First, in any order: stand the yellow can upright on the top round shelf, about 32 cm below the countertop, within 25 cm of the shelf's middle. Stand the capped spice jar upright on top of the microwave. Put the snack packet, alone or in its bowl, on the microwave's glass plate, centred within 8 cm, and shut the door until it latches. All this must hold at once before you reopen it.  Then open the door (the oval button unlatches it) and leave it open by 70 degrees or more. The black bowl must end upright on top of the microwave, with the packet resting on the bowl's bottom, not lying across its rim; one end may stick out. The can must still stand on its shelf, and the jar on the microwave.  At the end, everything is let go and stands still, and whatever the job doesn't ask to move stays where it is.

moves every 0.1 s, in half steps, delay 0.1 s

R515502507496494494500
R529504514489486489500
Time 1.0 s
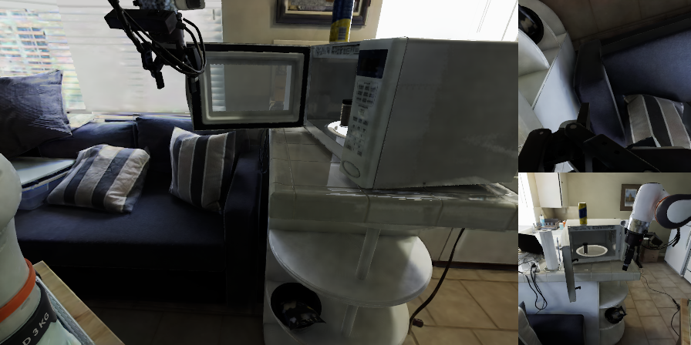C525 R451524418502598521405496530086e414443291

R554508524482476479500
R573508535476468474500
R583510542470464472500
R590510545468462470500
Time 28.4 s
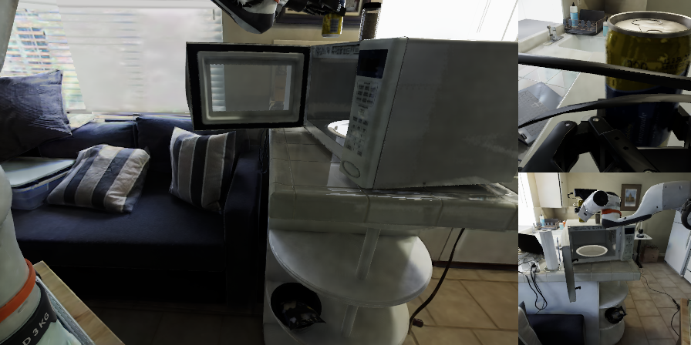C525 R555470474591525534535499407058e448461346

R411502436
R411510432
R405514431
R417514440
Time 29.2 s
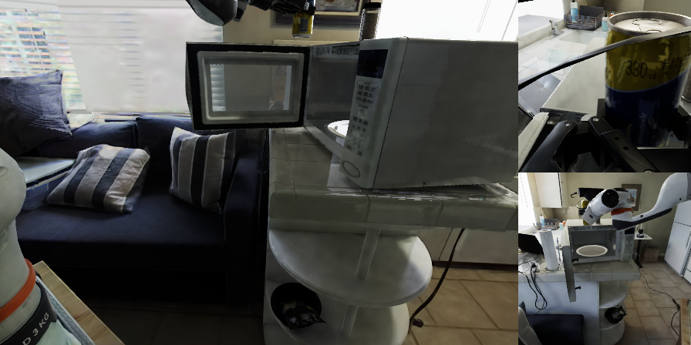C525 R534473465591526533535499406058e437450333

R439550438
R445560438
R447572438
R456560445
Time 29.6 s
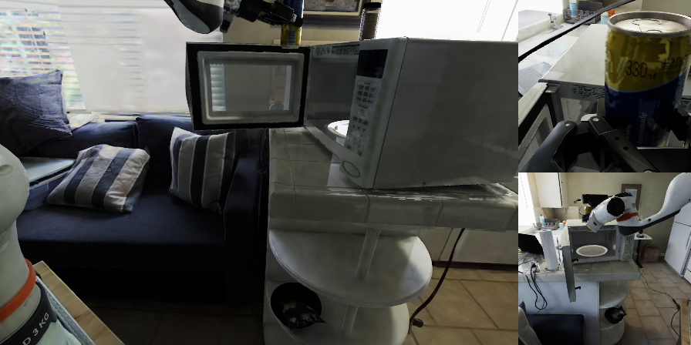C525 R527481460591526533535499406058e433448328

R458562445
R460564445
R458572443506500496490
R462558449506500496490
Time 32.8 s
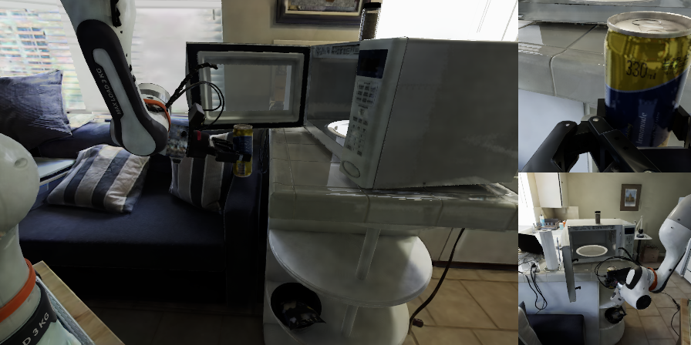C525 R495570427593526526527498404058e430454343

R488570471506502496490
R490572473506504498490
R492580473506506498490
R496566478506504498490
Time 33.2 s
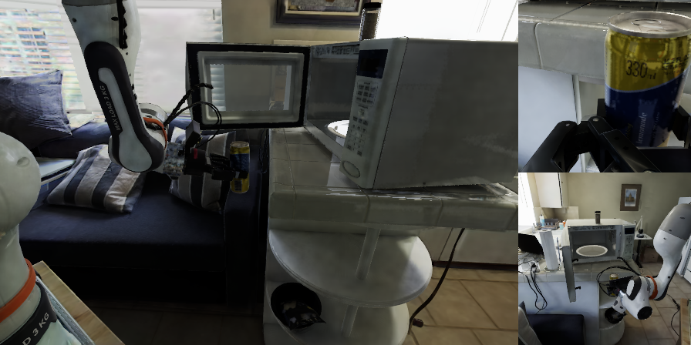C525 R494580424594526524525498403058e431459349

R498570476506506498490
R500576476506508498490
R500584472506510498490
R500568474506510498490
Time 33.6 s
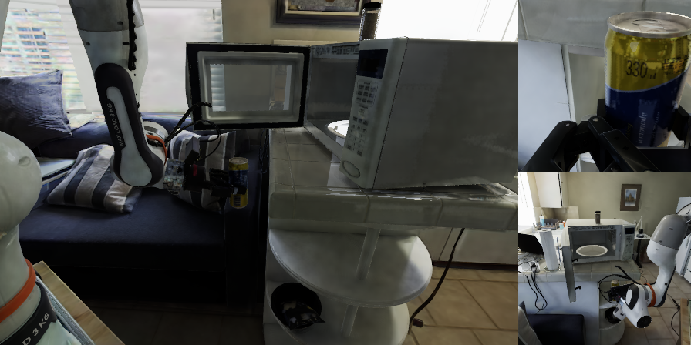C525 R493592421594526521523498403058e432466357

R502572474506510498490
R506574473506512498490
R508582471506512498490
R508566473504510496490
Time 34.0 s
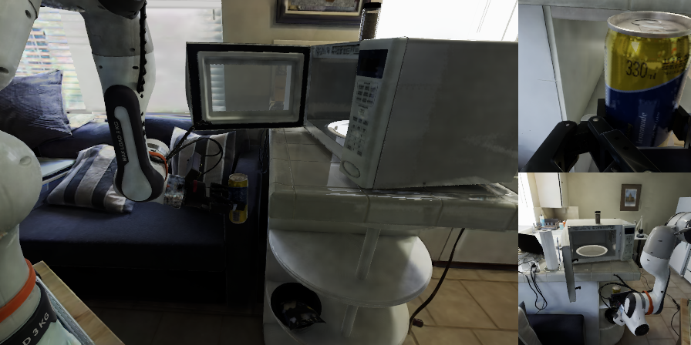C525 R493604418595526517518498402058e433474365

R524566476504510496490
R538564477504510496490
R554568476506510496490
R551552478506508496490
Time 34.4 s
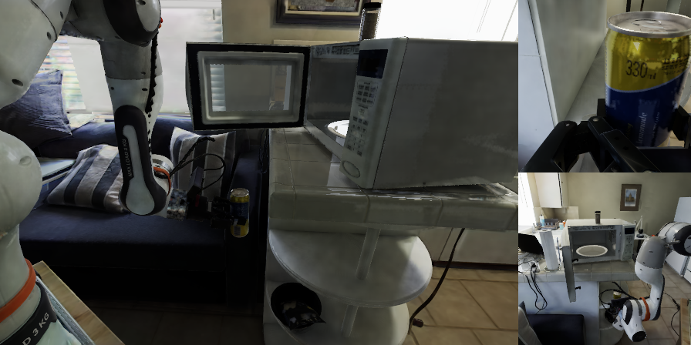C525 R496616416596526512513498401058e435484371

R567542481506506498490
R579532490506504498490
R594526495
R582520498
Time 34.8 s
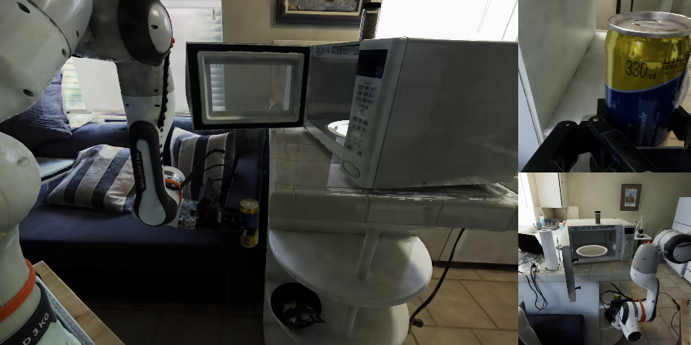C525 R505622414597524508509498400058e438491374

R586518500
R588512501
R595510505
R578506502
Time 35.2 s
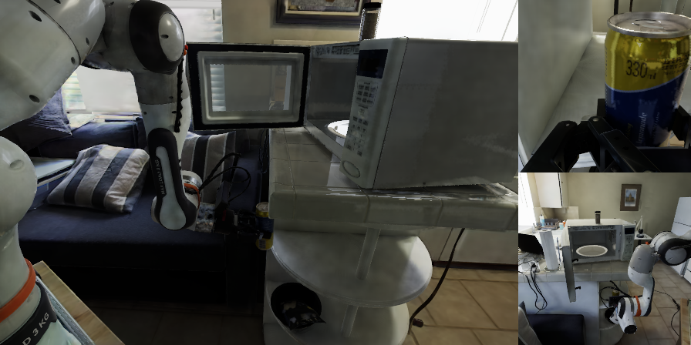C525 R518624415597523507508499400058e443495375

R582508502
R586508502
R595508505
R580508502
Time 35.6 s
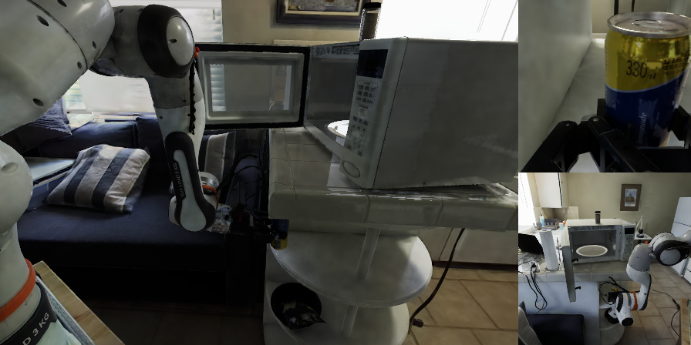C525 R528625415597523507508500400058e448497374

R576512502
R568514503
R562514503
R556514502
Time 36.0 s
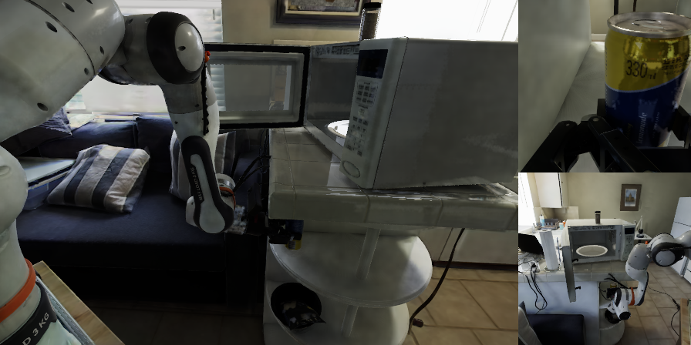C525 R540626416597523507507501400058e453501373

R548512500
R538510501498496502490
R528512500498496502490
R520516499498494502490
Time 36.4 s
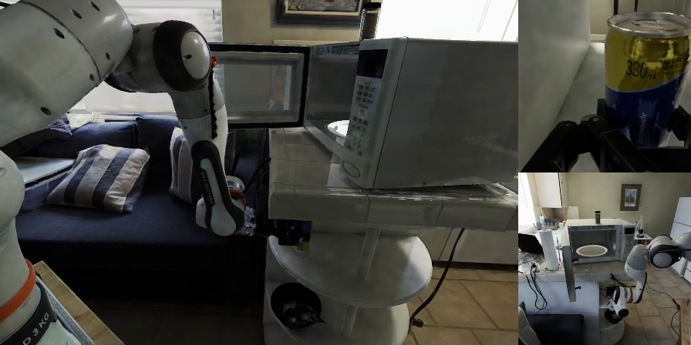C525 R545628417597523507507501400058e455503373

R514520497498494504490
R514522495498494504490
R514522495498494502490
R514516495498494502490
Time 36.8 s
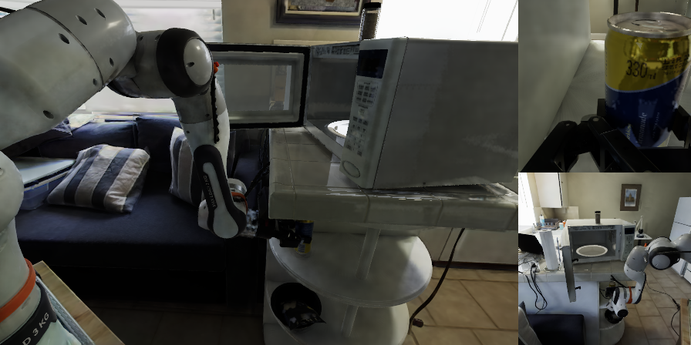C525 R546630417597523507507500400058e456506374

R512510495498494502490
R512504495498494502490
R510500495498494502490
R510498495498494502490
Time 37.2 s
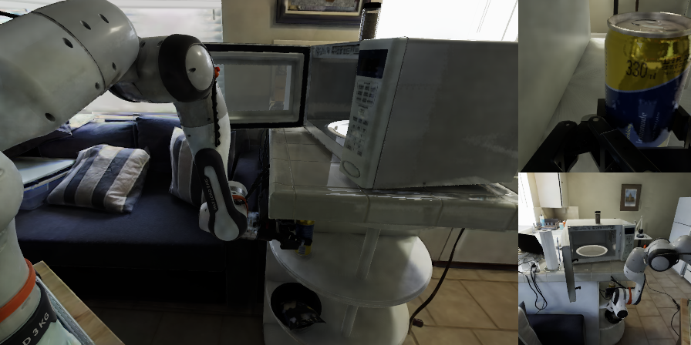C525 R547632417597523507507500400058e456508374

R508498493
R504498494
R498498494
R496498496
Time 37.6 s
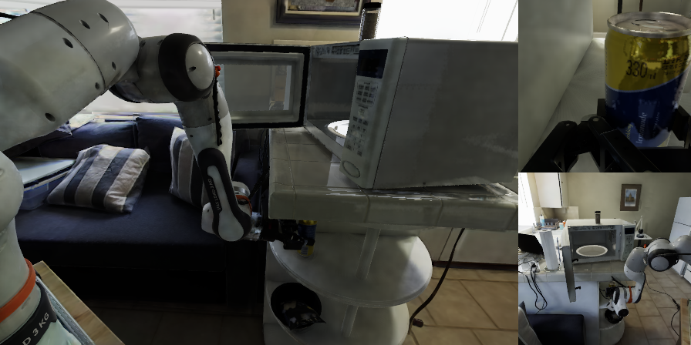C525 R549632417597523509509499400058e456508374

R494498496
R494498496
R494498496
R494498496
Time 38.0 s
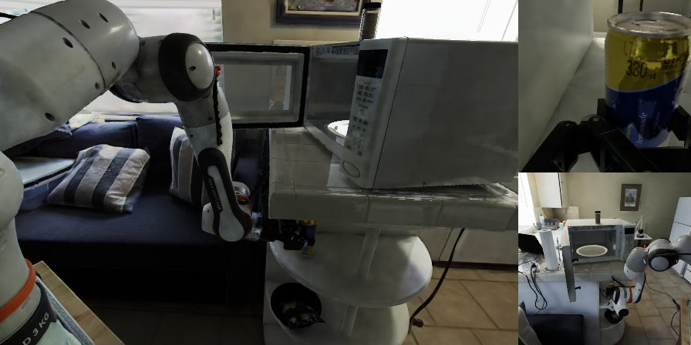C525 R549632417597524509509499400058e456507374

R496498498
R496498498
hold
hold
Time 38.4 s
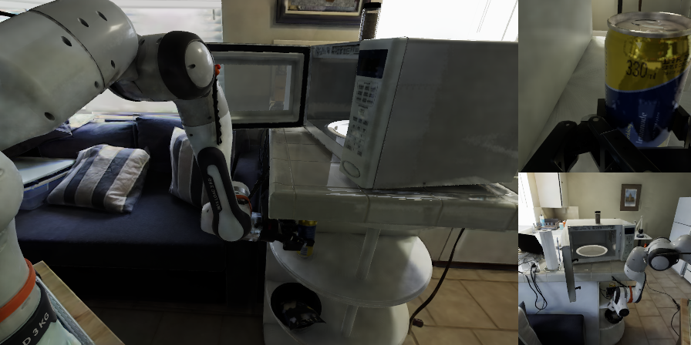C525 R548632416597524509509499400058e456507374

hold
hold
hold
R500498502500500500528
R502498502500500500528
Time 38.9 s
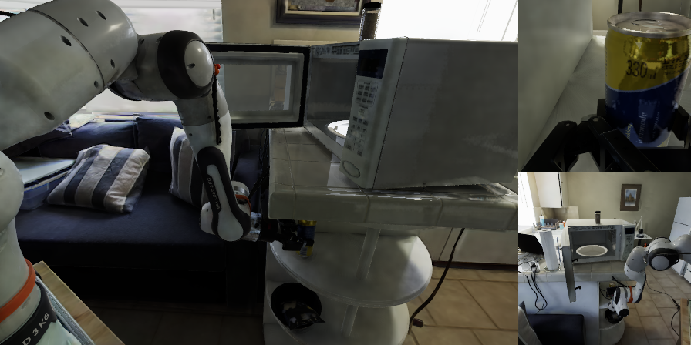C525 R548632416597525509510499400058e456506374

R502498502500500500528
R502500500500500500522
R500506496500500500512
R500508494
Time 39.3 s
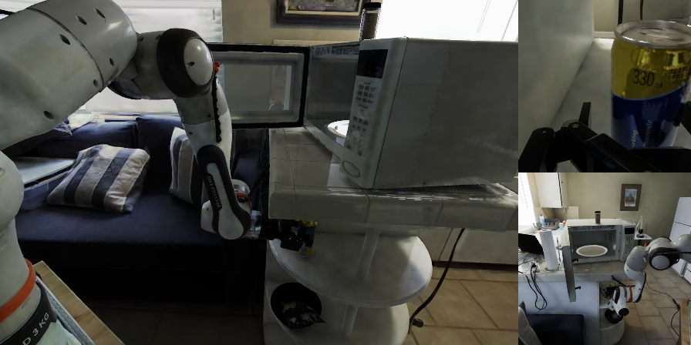C525 R548631417597524509510500400086e456506373

R500508496
R502506498
R502506500
R502506500
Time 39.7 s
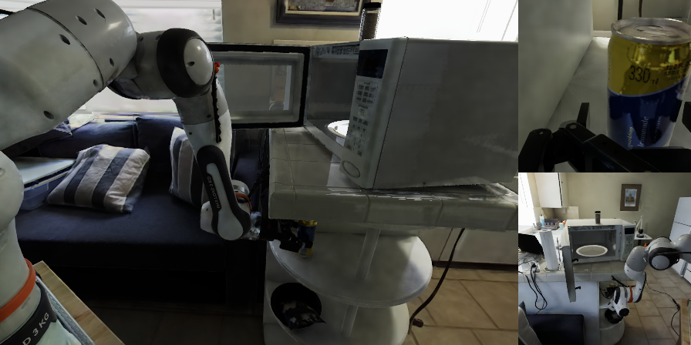C525 R548631417597525509510500400086e456506374

R502506500
R502506500
R502504500
R474502498
R446500498
R417498496
R397492494
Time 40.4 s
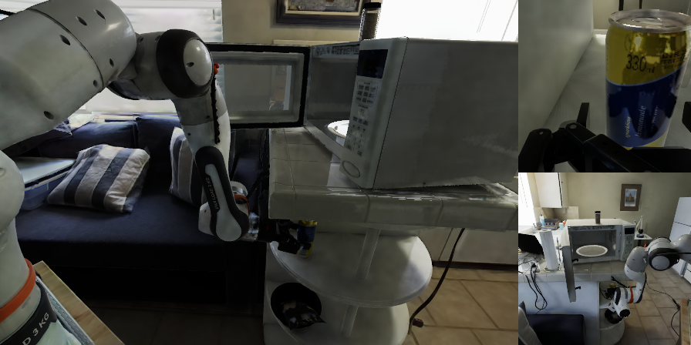C525 R544633417596525511511500401086e454506374

R389486488
R413480484500506498500
R414474480500506498500
R414472478500508500500
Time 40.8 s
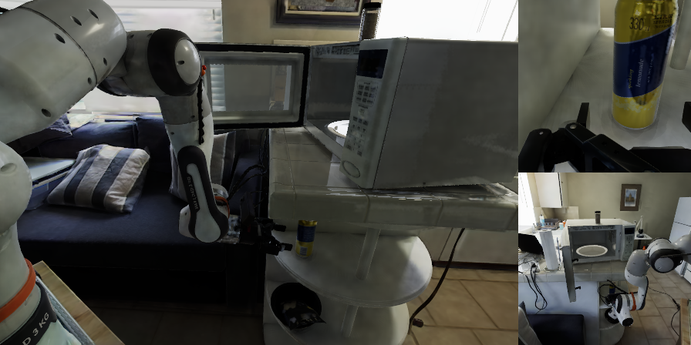C525 R531634417596524512513500401086e449505376

R406474477500508500500
R422474480500508500500
R418482478504510502500
R416492476510514503500
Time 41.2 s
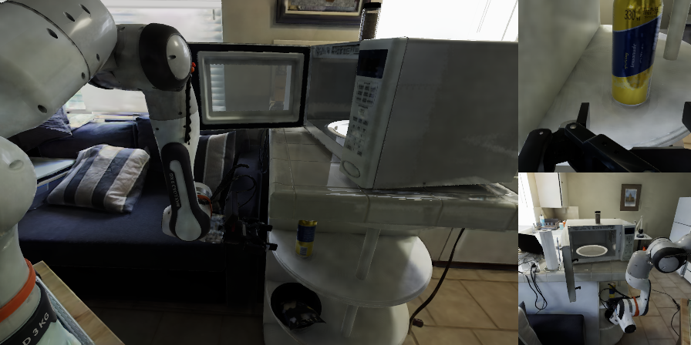C525 R518634416596525512512501401086e443503377

R408500473514516505500
R410514475525520508492
R418528474533526512492
R436540475537530513489
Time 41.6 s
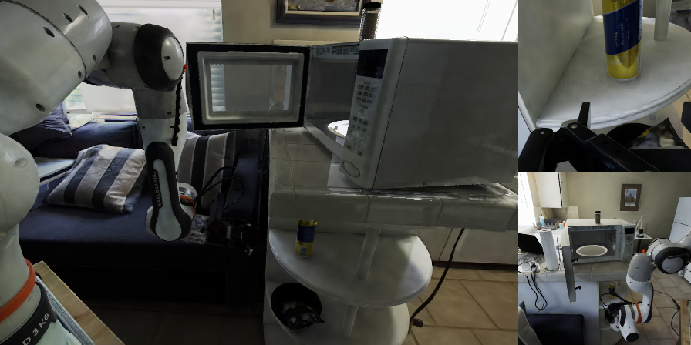C525 R505637414595529509505513401078e440503378

R452550473539532515500
R466560476541532515490
R474568480544534519495
R479576484544534521491
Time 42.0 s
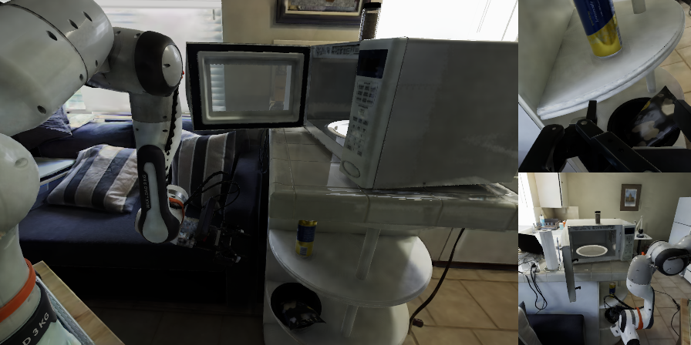C525 R499644411594534504492534406068e440505379

R481578485544536523500
R479578486544536523490
R477578488544536523494
R475578488544534523490
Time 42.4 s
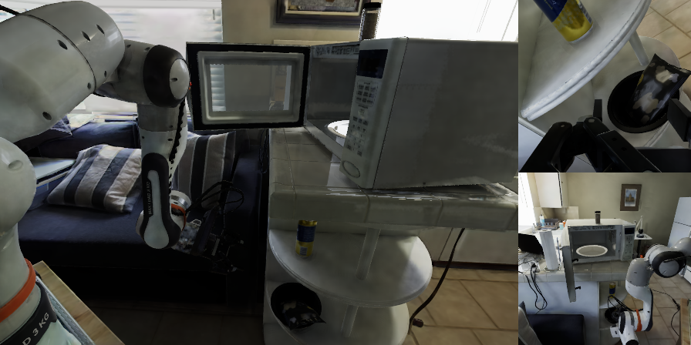C525 R497652409591542501478551417061e443509379

R473578488542534521500
R475578490542534521492
R475578492544532521500
R481578493544532523491
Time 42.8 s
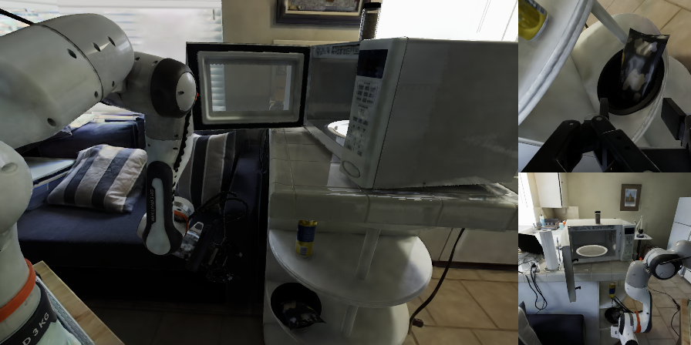C525 R494662407587550498461565434052e446514379

R488578497544530523495
R498578498544528523492
R506578502546528521500
R524580502546528521495
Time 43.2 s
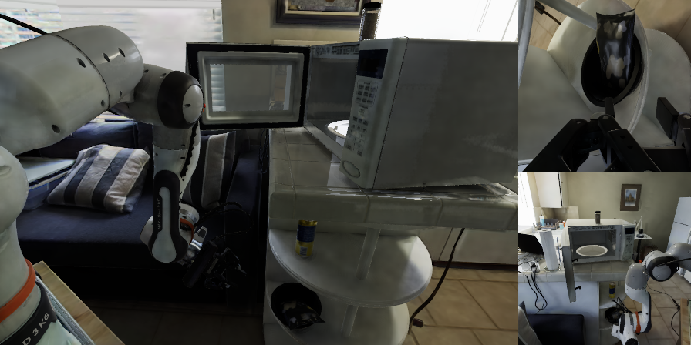C525 R493673405580559500445574460041e450520378

R534578505544528521500
R533560506531520516500
R537548507523516512500
R535538511517512511500
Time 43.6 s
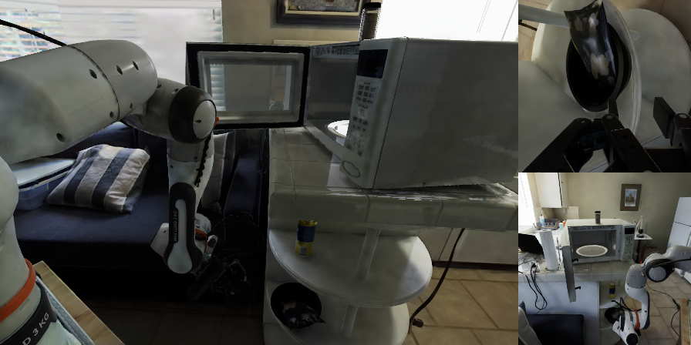C525 R498682404576565502436575481039e456525375

R533532514515508509500
R531528514513506509500
R527526510511506507500
R521524508509504507500
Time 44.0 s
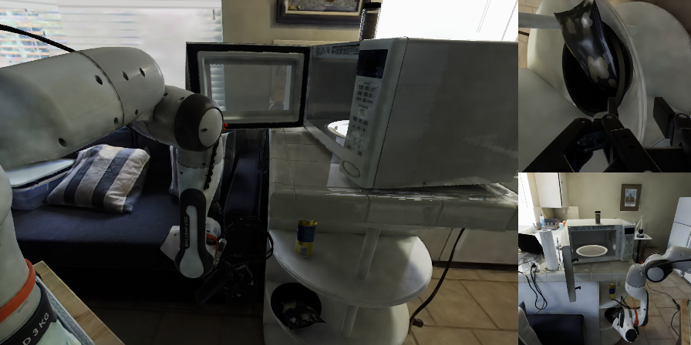C525 R503685405574567504434574489039e460528374

R517522509508504505500
R515522509506504506500
R517520509506502506500
R515520509506502506500
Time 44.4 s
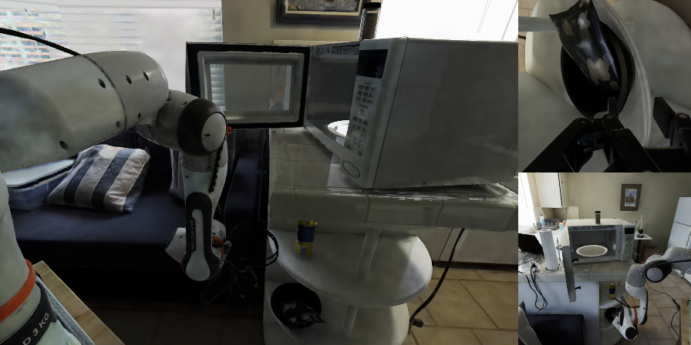C525 R505686406573568504432573493039e462529373

R511516507504502506500
R506512506
R502510506
R500508506
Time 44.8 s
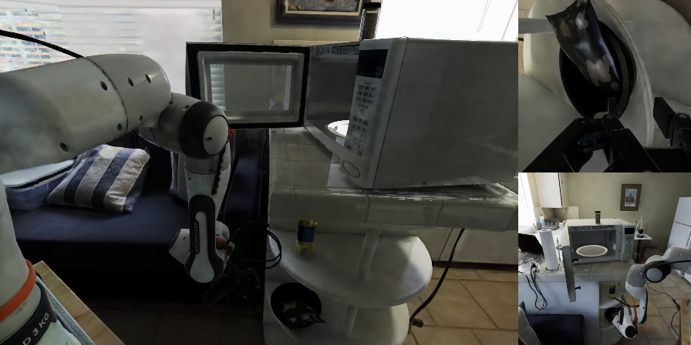C525 R507687406573568505432573495039e463530372

R498508506
R498508506
R500508504
R502506502
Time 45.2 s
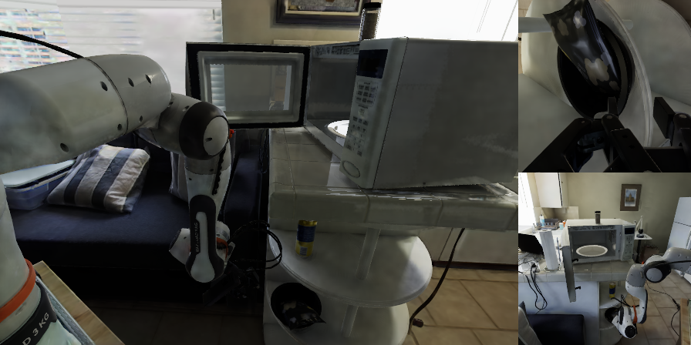C525 R506688406572569505431572495039e463530372

R502504500
hold
hold
hold
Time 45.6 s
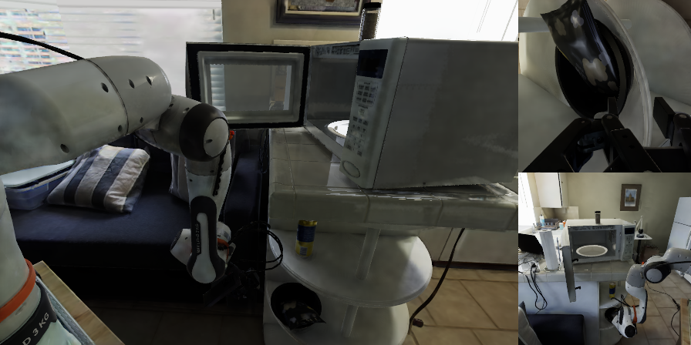C525 R507689406572570505431572496039e463531372

hold
R510510501
R520520503498498500500
R538538505
R550552504500496500500
R555560506
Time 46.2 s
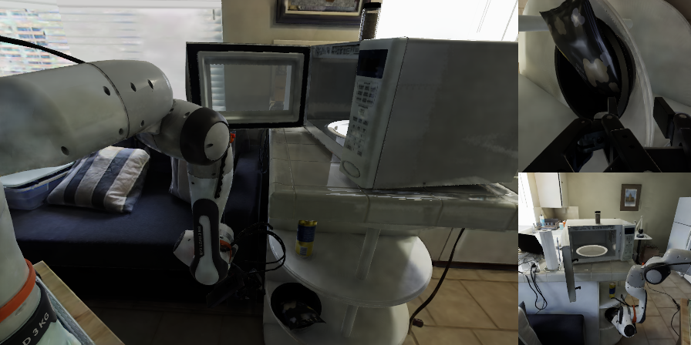C525 R511691407572570506431572494039e464535371

R555564506
R547556509
R539550511
R531540514
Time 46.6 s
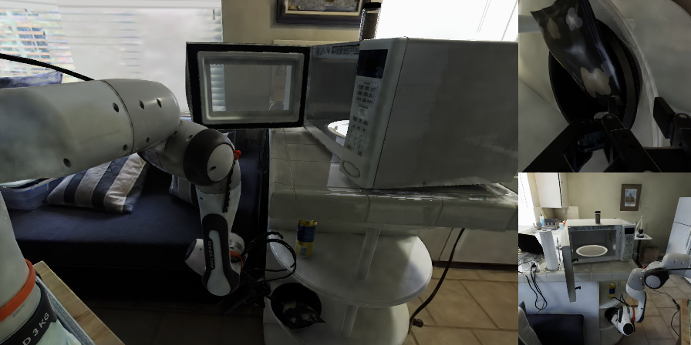C525 R518699406571570506430572494039e466543368

R525534512
R523528510
R521526508
R515520507
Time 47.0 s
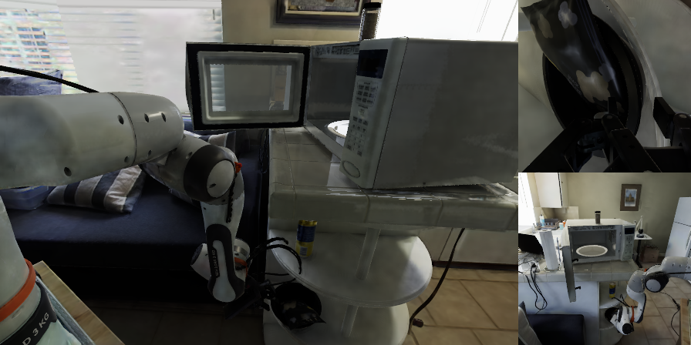C525 R521703407571570506431572494039e467548366

R508514505
R504508506
R502504504
R500502504500500500460
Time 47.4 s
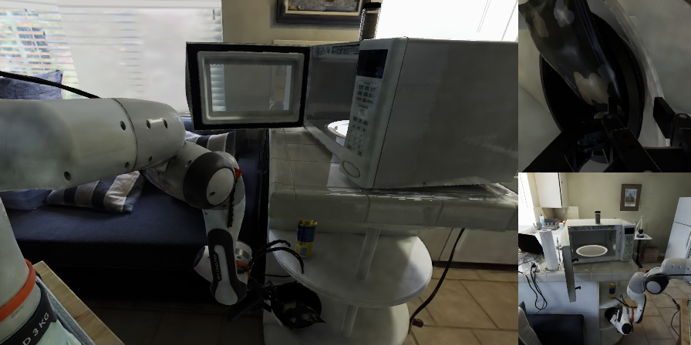C525 R523704408571570507431572494039e467551364

R500502502498500500460
R500502500498500500462
R498502498500500500473
R498500498500502500483
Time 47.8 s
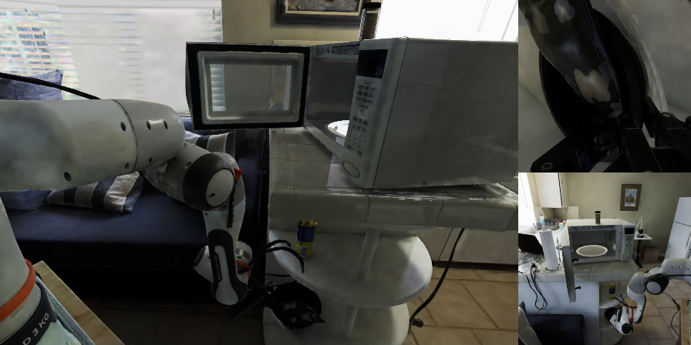C525 R523705408571570507431572493014e467552364

R500500498500502498488
R500498498500502498488
R500498498500502498488
hold
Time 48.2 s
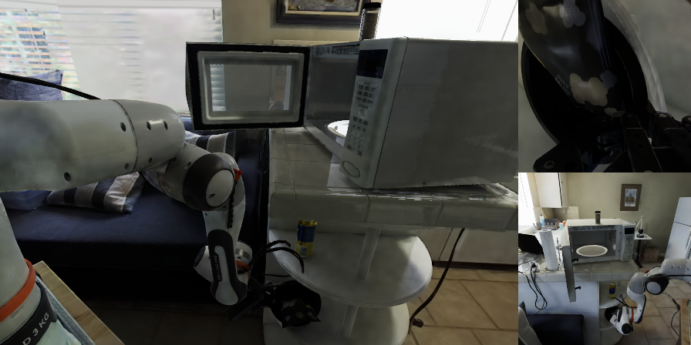C525 R523705408571570507431572493011e467552364

hold
hold
hold
R496492498
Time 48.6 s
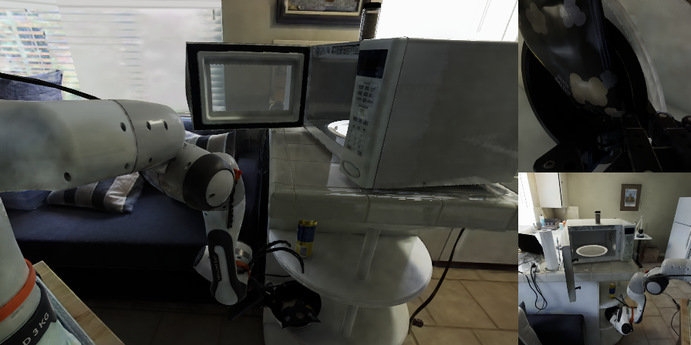C525 R523705408571570507431572494011e466552364

R492484499
R488472497
R482458497
R486460495
R492460497
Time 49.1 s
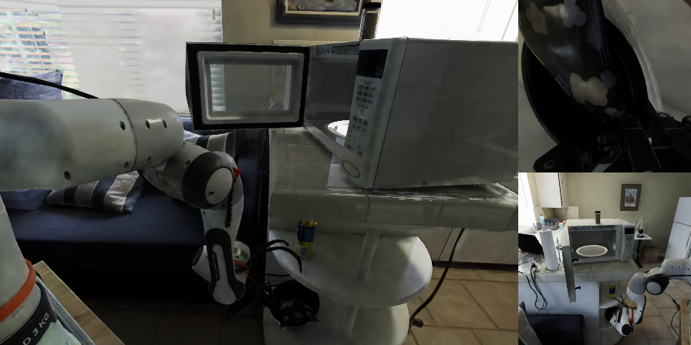C525 R521704409572570507431572493011e466551365

R496466496
R500472494
R499476492
R500476494
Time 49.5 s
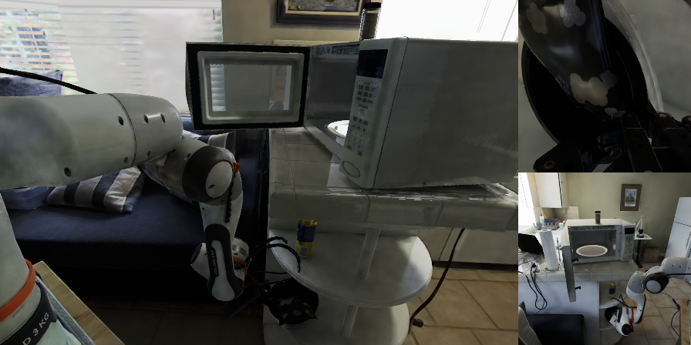C525 R520702409572569507431572493011e466548366

R500480496
R500484498
R500490498
hold
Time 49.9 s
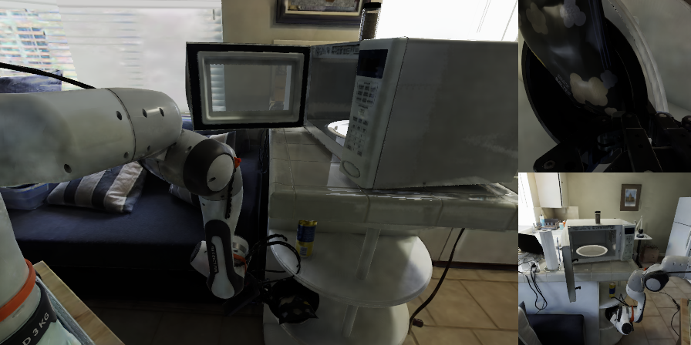C525 R520699408572569506431572494011e466545367

hold
R500504502
R500506502
R500506504
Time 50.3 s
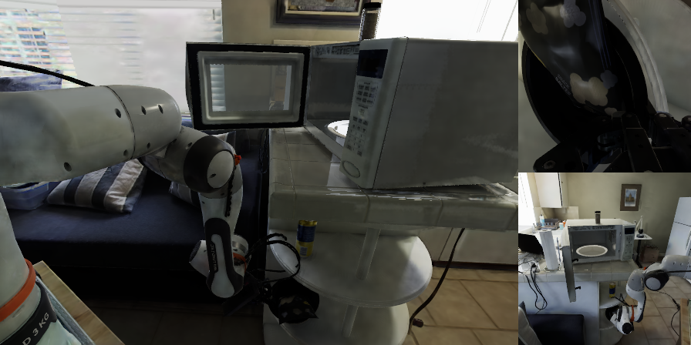C525 R520699408572569506431572493011e466544368

R500504504
R500504504
R502504504
R502504504
R502504504
R476498496
R447492488
R420486478
R404476473
R398466472
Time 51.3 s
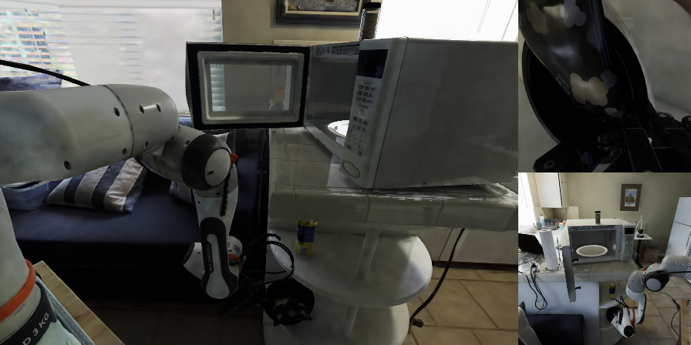C525 R514700406572569507431572494011e463544369

R420462478
R424454476
R424448474
R415442468
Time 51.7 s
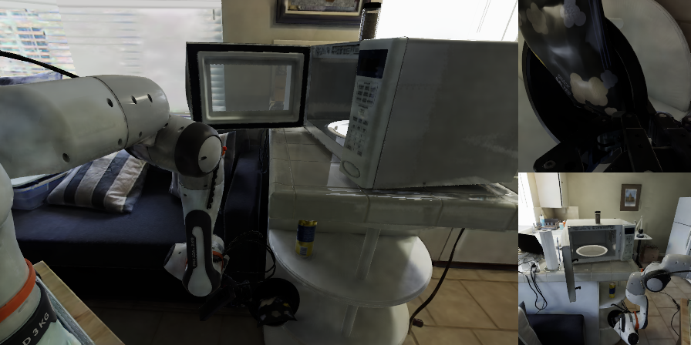C525 R501697404572568508432573493011e458539373

R430448473
R416428472
R403408469
R395378470
